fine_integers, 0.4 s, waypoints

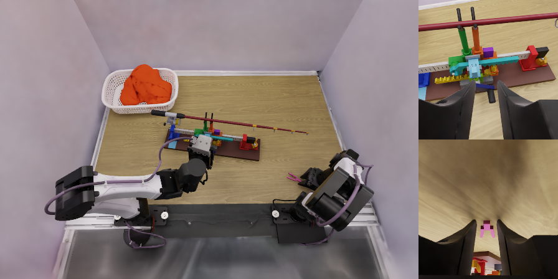R 132 -354 12, 8 11 -99, -87 49 -1, 28. L 215 47 178, 93 -33 -16, -33 -94 3, 31. Camera -183 49 938, 49 -1 -87, -1 -100 1
13236,-35436,1221,-15194,26085,894,2767,21451,4658,17783,21945,-3505,18639,3091

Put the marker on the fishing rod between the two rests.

13241,-35438,1225,-15193,26084,893,2820,21485,4988,17025,22149,-3818,18709,3158
